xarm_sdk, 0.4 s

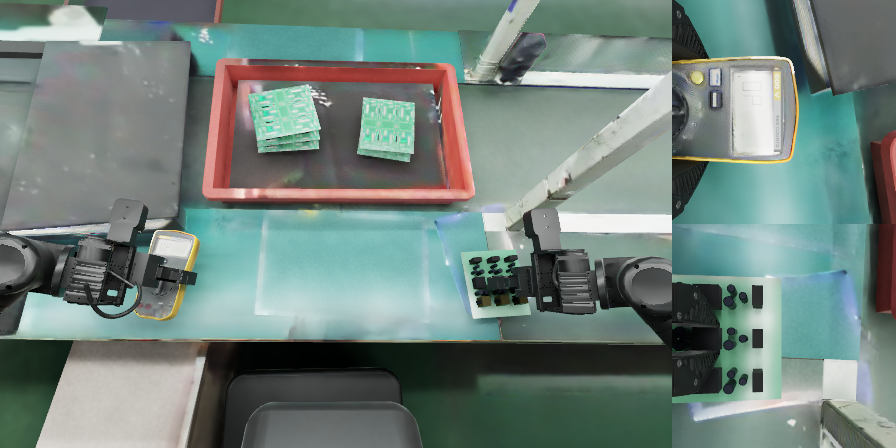R 330 -393 73, 18 1 -98, 7 -100 0, 22. L 339 315 72, 14 -2 -99, -14 -99 0, 86. Camera 165 7 869, 35 -5 -94, 0 -100 5
right.set_servo_cartesian([330.2, -393.1, 72.6, -179.8, -10.2, 3.9])
right.set_gripper_position(174)
left.set_servo_cartesian([338.5, 315.1, 72.2, -179.8, -7.8, -8.0])
left.set_gripper_position(676)

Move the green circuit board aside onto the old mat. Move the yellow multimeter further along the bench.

right.set_servo_cartesian([327.0, -418.4, 64.2, -179.8, -10.2, 3.0])
right.set_gripper_position(0)
left.set_servo_cartesian([336.0, 330.8, 64.3, -179.8, -8.0, -6.1])
left.set_gripper_position(355)
